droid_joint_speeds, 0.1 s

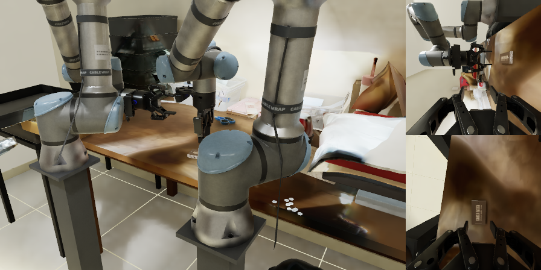R joints -31 -86 -135 -50 90 -44, 302 -60 76, 0 -1 -100, 97 23 0, 59. L joints -52 -102 -138 -121 28 270, 353 109 153, 17 -98 0, -1 0 -100, 67. Camera -543 -601 520, 77 50 -40, 54 -84 0

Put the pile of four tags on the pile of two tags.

[0.00, -0.01, 0.00, 0.01, 0.00, 0.00, 0.32, 0.00, 0.00, 0.00, 0.00, 0.00, 0.00, 0.24]
